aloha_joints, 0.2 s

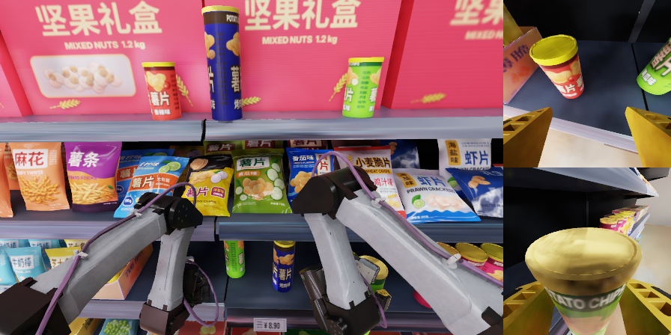R joints 31 165 43 75 76 46, 317 -275 -141, 64 -74 -18, -76 -65 1, 69. L joints -16 181 60 87 -26 -13, 399 240 -256, 84 22 -50, 22 -97 -6, 92. Camera -132 -6 385, 91 5 -40, 4 -100 -2
[-0.283, 3.157, 1.051, 1.513, -0.459, -0.224, 0.99, 0.542, 2.879, 0.750, 1.309, 1.327, 0.799, 0.74]

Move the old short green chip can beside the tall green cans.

[-0.183, 3.084, 0.982, 1.493, -0.317, -0.198, 1.00, 0.542, 2.879, 0.750, 1.309, 1.327, 0.799, 0.63]
